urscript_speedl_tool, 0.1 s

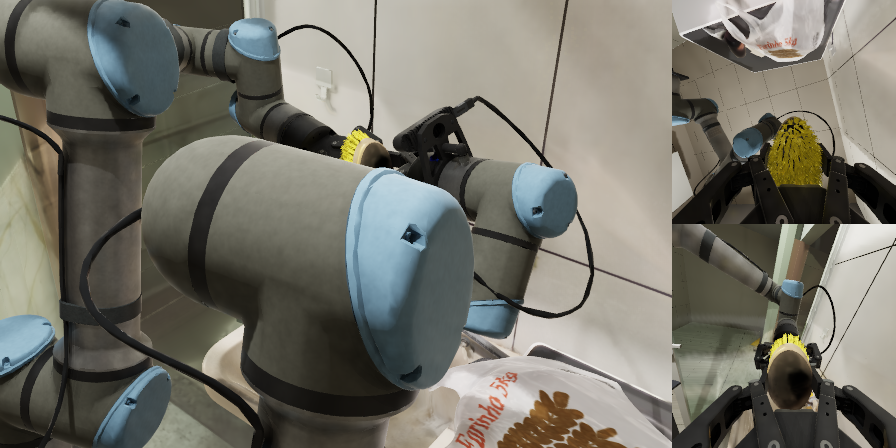R 51 448 916, -56 24 79, 75 -25 61, 60. L 49 471 927, 64 8 -76, 75 -27 60, 69. Camera 1163, 0 51 86, 100 0 0

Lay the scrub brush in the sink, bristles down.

speedl(in_tool([-0.003, 0.000, 0.001, 0.00, 0.00, 0.00]), a=5) # right
rq_move(131) # right
speedl(in_tool([-0.024, 0.005, -0.032, 0.00, -0.04, -0.03]), a=5) # left
rq_move(11) # left
